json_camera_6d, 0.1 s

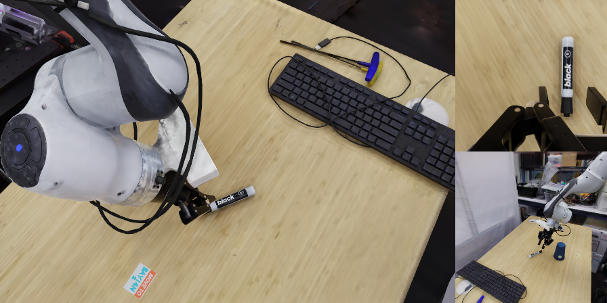R -45 66 651, 45 19 87, 44 80 -41, 46. Camera 696, -1 -45 -89
{"arm": {"position": [-0.045, 0.066, 0.651], "rotation": [0.776, -0.565, -0.281, 0.437, 0.803, -0.405], "gripper": 0.046}}

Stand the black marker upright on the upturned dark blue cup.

{"arm": {"position": [-0.035, 0.080, 0.659], "rotation": [0.796, -0.546, -0.261, 0.422, 0.810, -0.408], "gripper": 0.045}}
